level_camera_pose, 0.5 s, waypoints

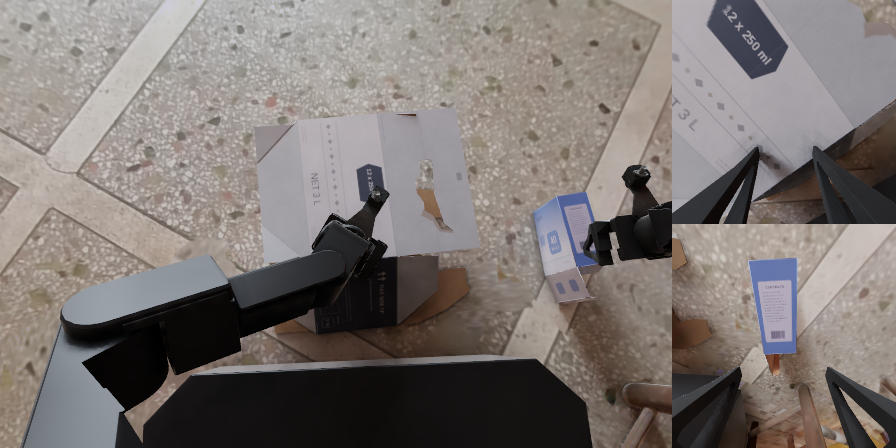R 488 765 153, 1 100 0, 99 0 12, 94. L 60 831 165, 16 96 23, 85 -1 -53, 59. Camera 950, 3 97 24, 100 -4 0
R622691288501600500599500512094 L515708291516596523585499447059

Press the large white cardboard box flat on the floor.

R622692288500600501599500513095 L512722299514596522586500448060
